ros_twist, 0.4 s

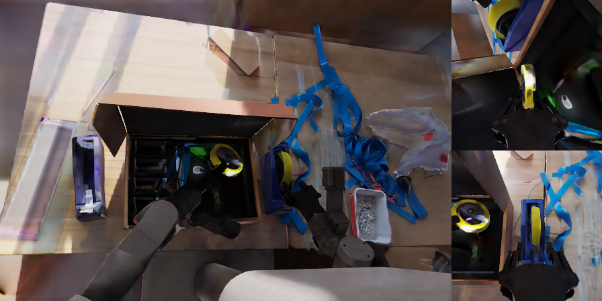R 264 -149 152, 70 5 -71, 8 -100 1, 43. L 311 40 120, 60 -61 -52, -37 38 -85, 19. Camera 121 195 856, 31 -21 -93, -1 -98 22

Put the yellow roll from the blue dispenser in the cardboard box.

right_twist: {linear: {x: 0.068, y: 0.001, z: -0.076}, angular: {x: 0.00, y: 0.01, z: 0.02}}
right_gripper: {position: 0.044}
left_twist: {linear: {x: 0.020, y: -0.020, z: -0.085}, angular: {x: 0.00, y: 0.00, z: 0.01}}
left_gripper: {position: 0.000}
